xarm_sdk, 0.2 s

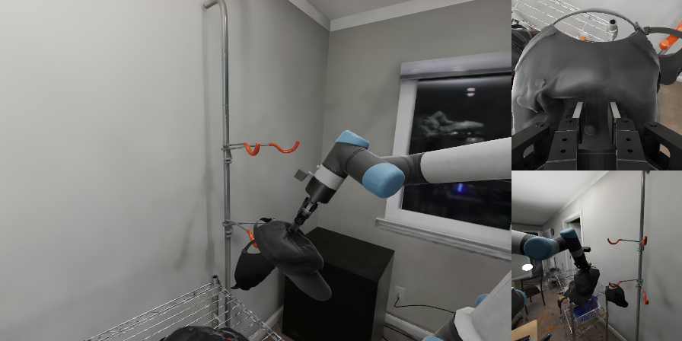R 462 67 286, 43 24 -87, 43 -90 -4, 22. Camera 59 636 576, 70 -69 -18, -70 -71 1
arm.set_servo_cartesian([462.1, 66.5, 285.8, -177.6, -29.1, 24.3])
arm.set_gripper_position(216)

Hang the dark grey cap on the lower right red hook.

arm.set_servo_cartesian([435.1, 11.6, 296.3, -183.0, -41.4, 25.0])
arm.set_gripper_position(2)
